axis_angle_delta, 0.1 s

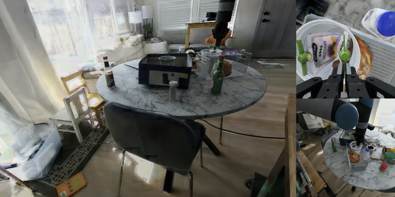R 525 -340 186, 3 7 -100, -33 -94 -7, 3. Camera 277 586 334, 58 -66 -49, -77 -63 -7

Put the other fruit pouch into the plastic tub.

position: -0.1 0.1 -0.6; rotation: 0.84 0.54 -0.03 0.3; gripper: 0.0
